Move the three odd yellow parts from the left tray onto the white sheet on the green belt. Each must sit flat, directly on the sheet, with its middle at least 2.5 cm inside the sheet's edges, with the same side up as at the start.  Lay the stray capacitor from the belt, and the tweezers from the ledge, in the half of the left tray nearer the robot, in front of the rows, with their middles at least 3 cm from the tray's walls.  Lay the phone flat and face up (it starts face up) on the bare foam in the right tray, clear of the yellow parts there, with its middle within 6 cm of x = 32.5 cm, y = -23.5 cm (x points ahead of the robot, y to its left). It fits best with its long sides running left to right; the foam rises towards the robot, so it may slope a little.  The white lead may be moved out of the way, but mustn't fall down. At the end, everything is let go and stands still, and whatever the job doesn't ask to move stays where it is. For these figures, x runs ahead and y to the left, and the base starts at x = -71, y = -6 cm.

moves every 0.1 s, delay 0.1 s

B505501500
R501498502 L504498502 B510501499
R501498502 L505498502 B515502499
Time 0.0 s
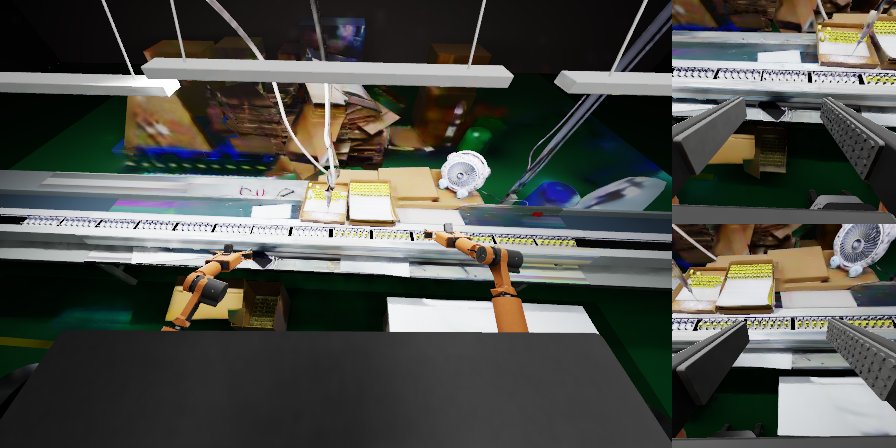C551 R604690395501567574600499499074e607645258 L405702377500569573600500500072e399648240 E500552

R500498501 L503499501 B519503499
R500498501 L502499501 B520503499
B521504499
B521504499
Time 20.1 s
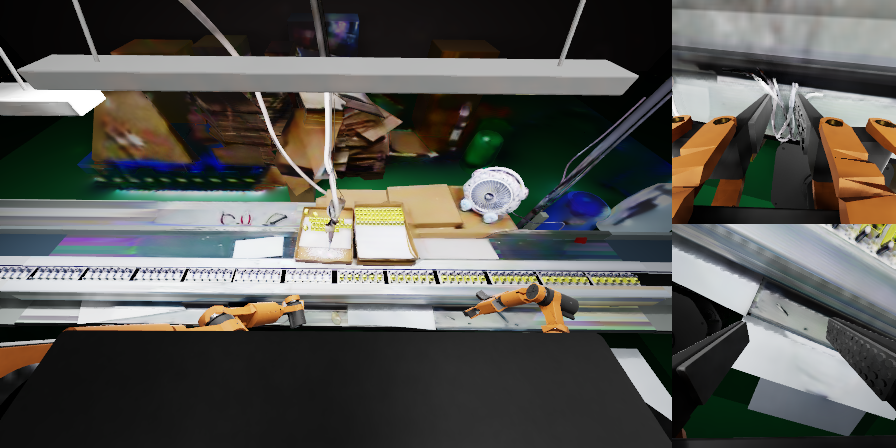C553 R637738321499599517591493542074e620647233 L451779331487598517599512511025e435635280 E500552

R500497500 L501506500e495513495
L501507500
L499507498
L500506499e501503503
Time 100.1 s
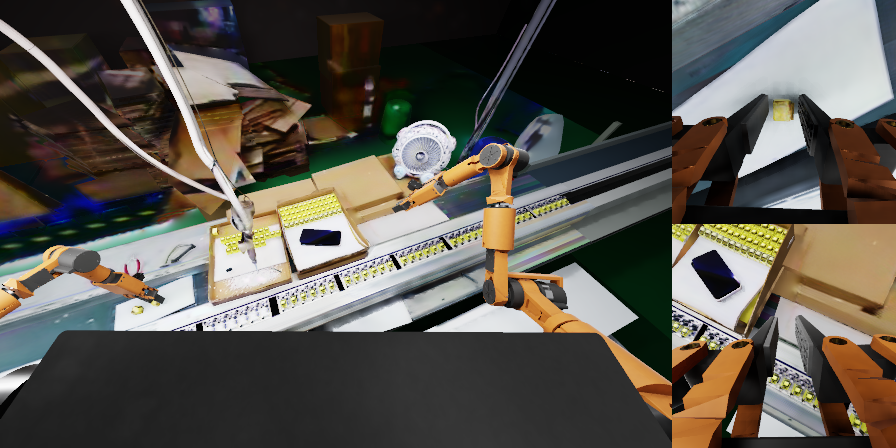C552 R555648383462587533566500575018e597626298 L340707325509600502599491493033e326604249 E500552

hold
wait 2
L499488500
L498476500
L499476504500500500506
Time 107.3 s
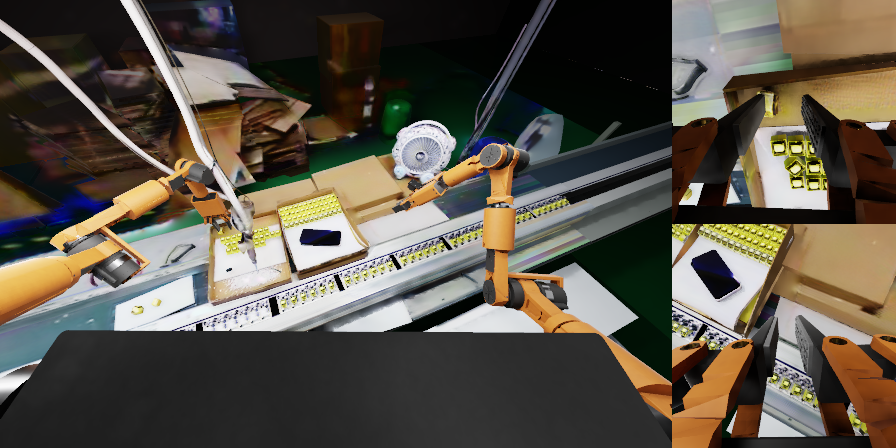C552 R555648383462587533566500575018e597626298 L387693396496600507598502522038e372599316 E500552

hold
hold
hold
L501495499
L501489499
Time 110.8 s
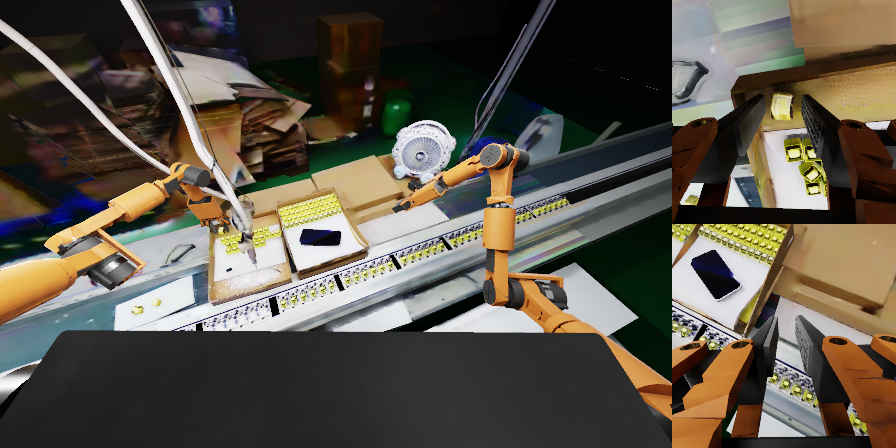C552 R555648383462587533566500575018e597626298 L383696394498600506599501517038e370599315 E500552

L500500500500500500495
L500500500500500500492
L500500500500500500492
L500500500500500500492
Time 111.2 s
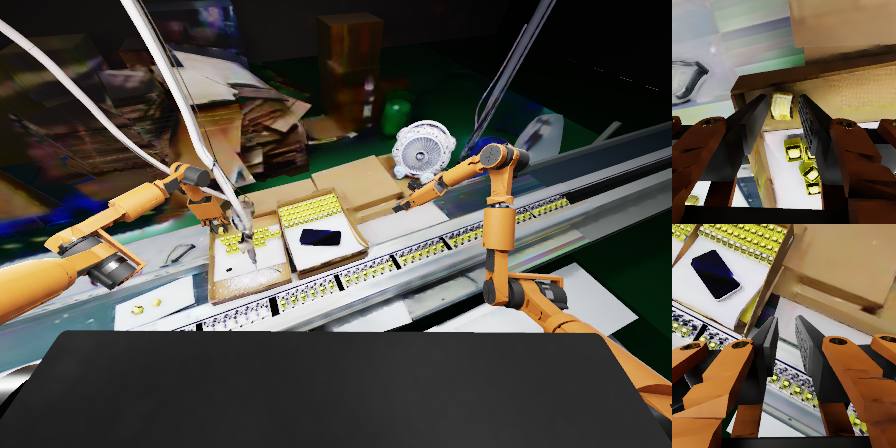C552 R555648383462587533566500575018e597626298 L383696394498600506599501517029e370599315 E500552

L500500500500500500492
L500501500500500500492
L500500500500500500492
L500500500500500500495
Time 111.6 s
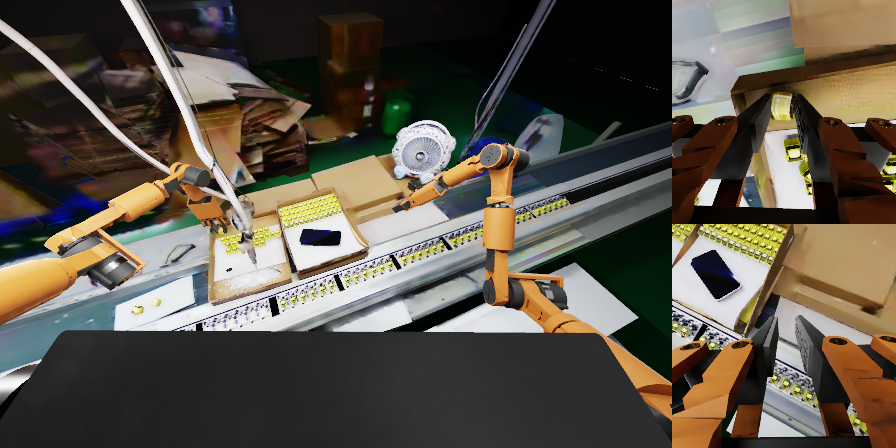C552 R555648383462587533566500575018e597626298 L383696394498600506599501517024e370599315 E500552

L500500500500500500495
L500500500500500500506
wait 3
L500490500
L500479499
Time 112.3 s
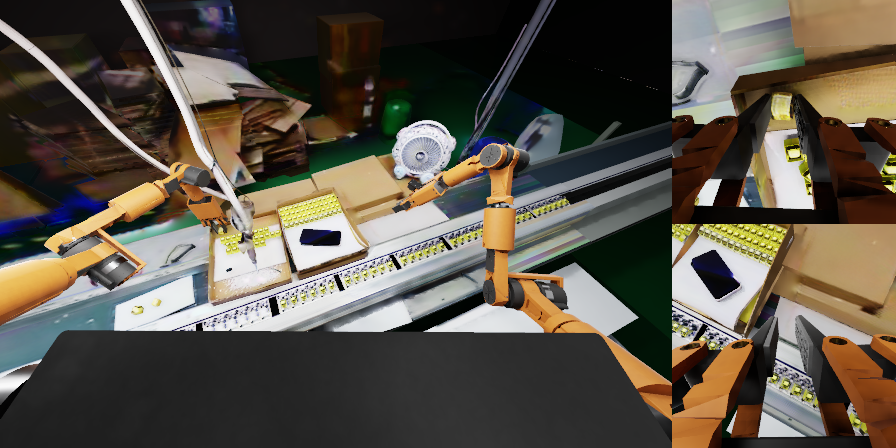C552 R555648383462587533566500575018e597626298 L383694394498600506599501516024e368599314 E500552

L500479496
L498482494501501500500
L494484487500504500500
L491485481500505500500
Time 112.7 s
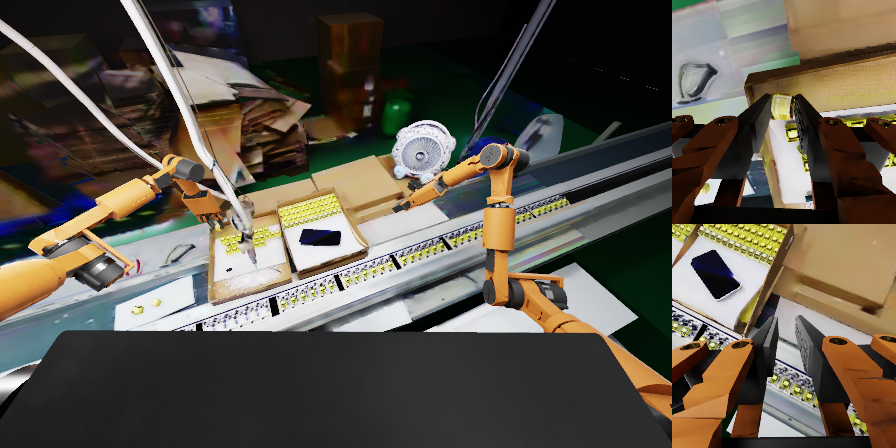C552 R555648383462587533566500575018e597626298 L382685391498600507599501513024e361597310 E500552

L487481474500506500500
L484478467499508501500
L482476465500508501500
L483476465500508500500
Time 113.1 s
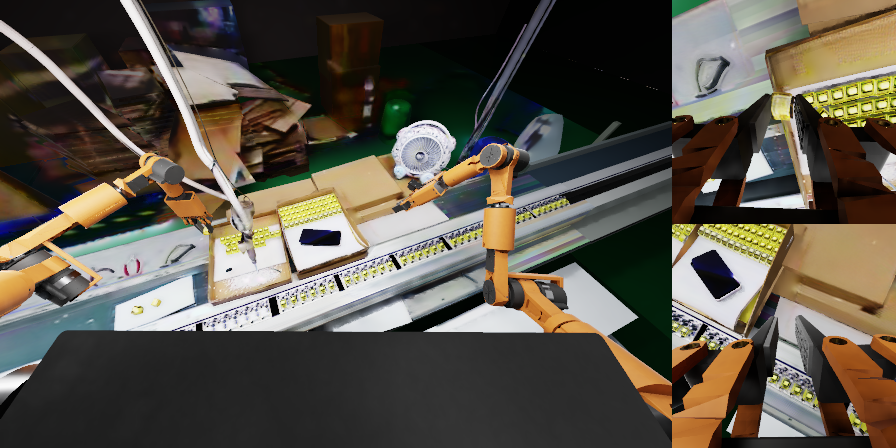C552 R555648383462587533566500575018e597626298 L377677380498600507600501503024e351596303 E500552

L489487479499505500500
L496497494
hold
hold
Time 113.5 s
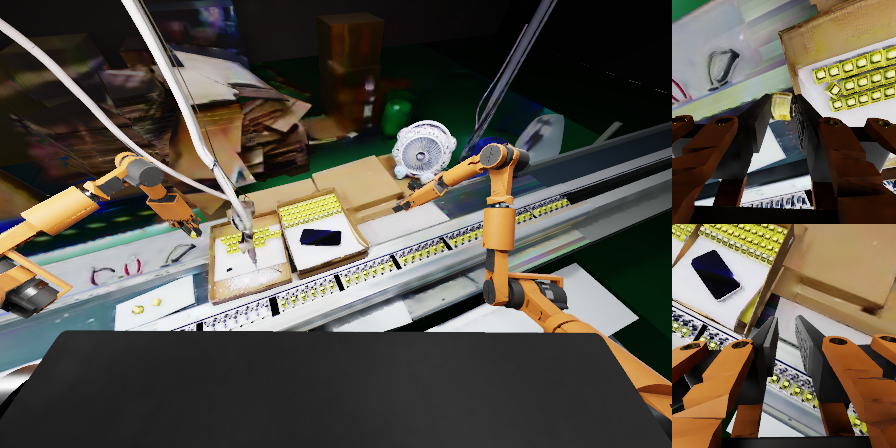C552 R555648383462587533566500575018e597626298 L373673374499600507600501499024e343595297 E500552

L499504496e498503496
L495514487500502499500e493509486
L490526475499505498500e488516474
L485534463499506498500e484521463
L480538454499507498500e481521453
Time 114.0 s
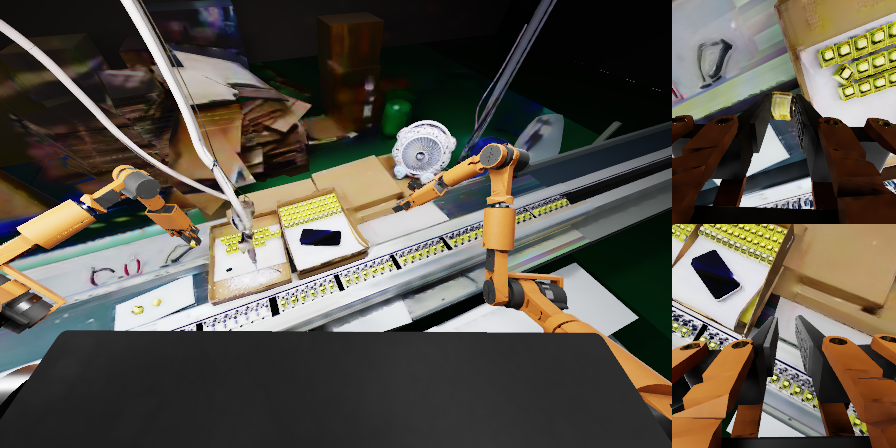C552 R555648383462587533566500575018e597626298 L369684362502600506600498491024e338600285 E500552

L476537448499509499500e480517447
L475532446500510500500e480512446
L475526447500510501500e481506447
L478523449499510502500e485501453
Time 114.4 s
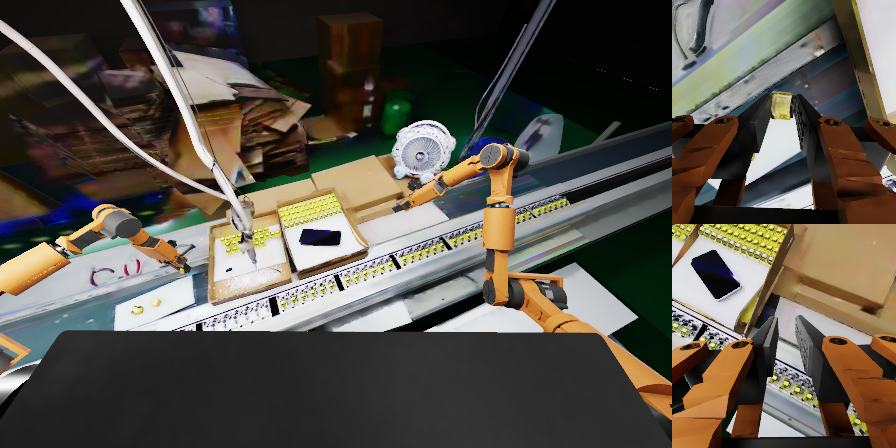C552 R555648383462587533566500575018e597626298 L360695344503600506597498478024e332605268 E500552

L482514459500510502500e487497461
L487508469500508502500e490495471
L492504482500504501500e494496483
L497502493e498498493
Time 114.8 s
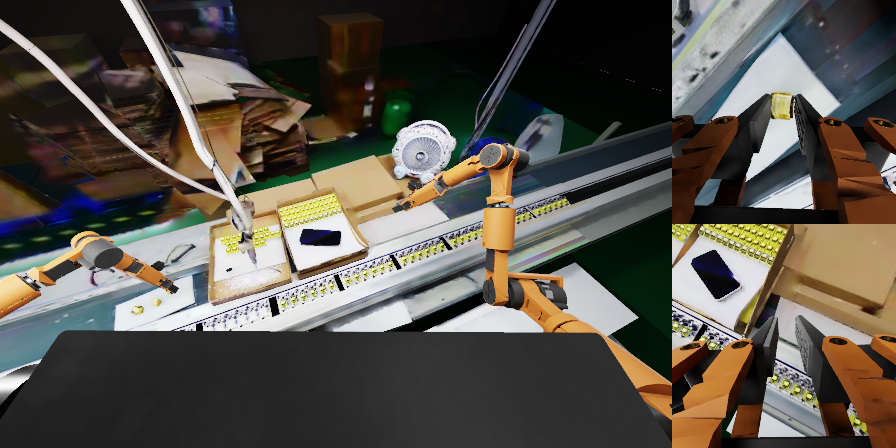C552 R555648383462587533566500575018e597626298 L354699331502600506594500467024e327604255 E500552

hold
hold
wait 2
L500504500
L500508500
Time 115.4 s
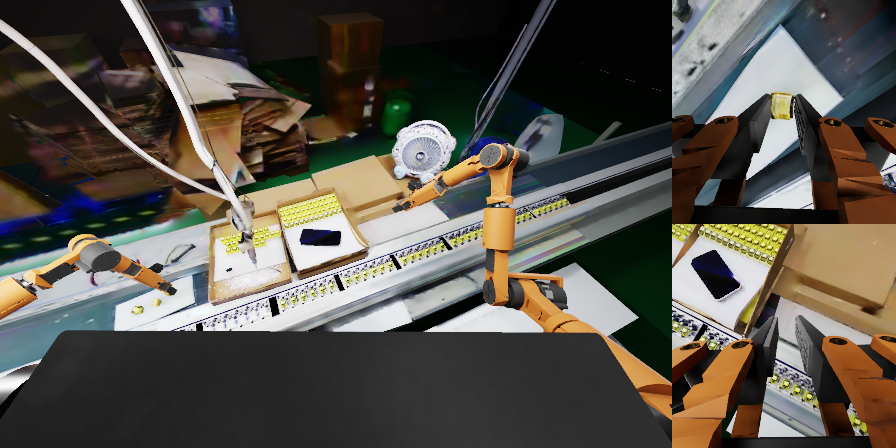C552 R555648383462587533566500575018e597626298 L354699331502600506594501467024e327604254 E500552

L500510501
L500510501
L500510500
L500510501
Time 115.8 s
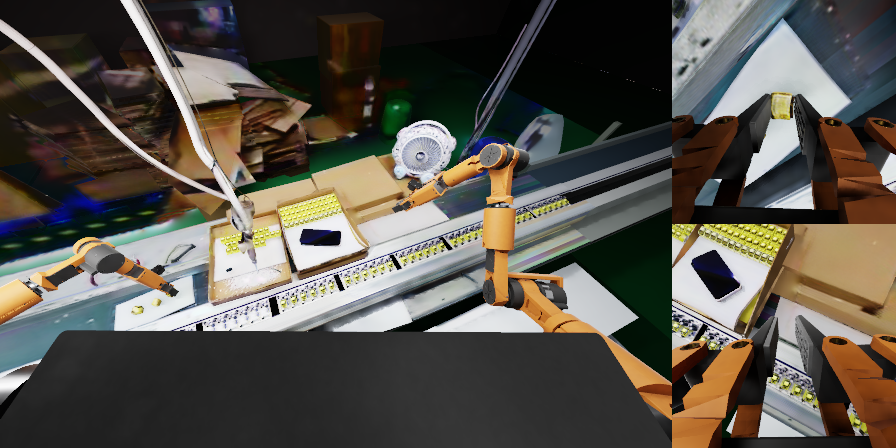C552 R555648383462587533566500575018e597626298 L353704331501600506594501467024e328606254 E500552

L500510501
L500510500
L500505500
hold
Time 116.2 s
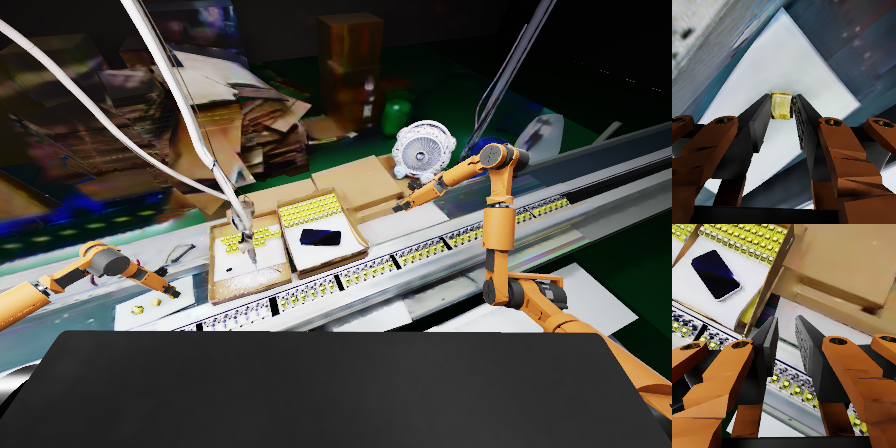C552 R555648383462587533566500575018e597626298 L353707331501600506594501467024e329607254 E500552

L500500500500500500514
L500501500500500500513
L500500501500500500510
hold
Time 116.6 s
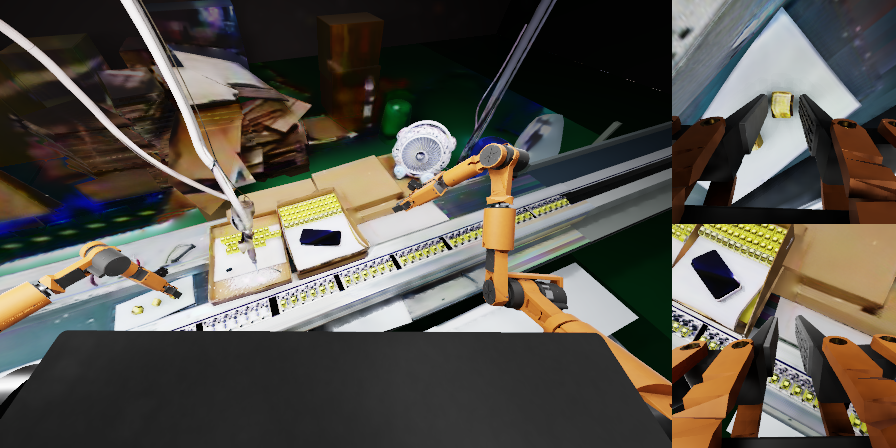C552 R555648383462587533566500575018e597626298 L353707331501600506594501467034e329607254 E500552

hold
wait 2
L500490499
L499480498
L497475498
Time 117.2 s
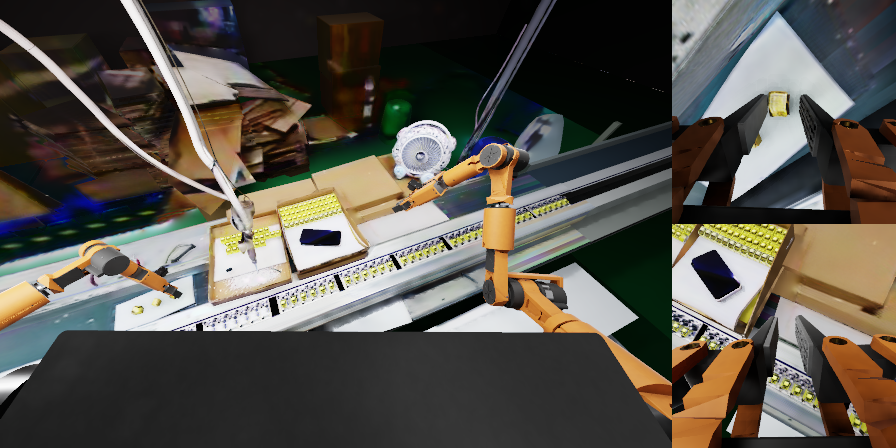C552 R555648383462587533566500575018e597626298 L354703331502600506594501466034e328605254 E500552

L496474498
L491468497
L487464495
L485461495
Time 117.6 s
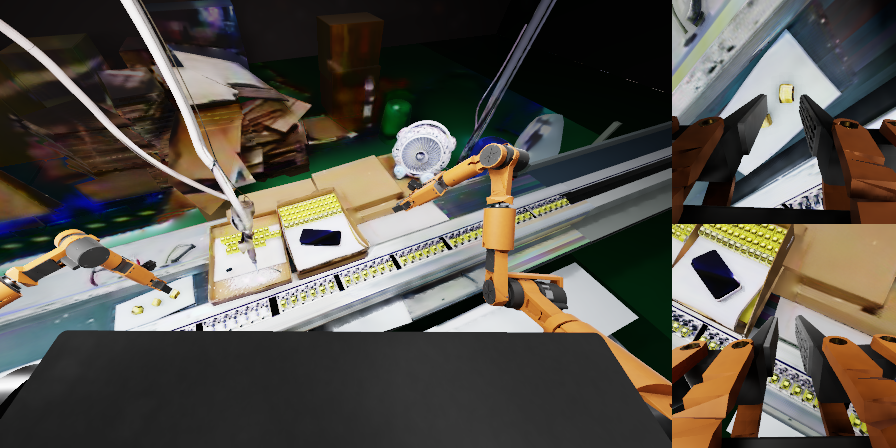C552 R555648383462587533566500575018e597626298 L351690330502600506594501466034e323597253 E500552

L486461495
L492478497
L498495498
hold
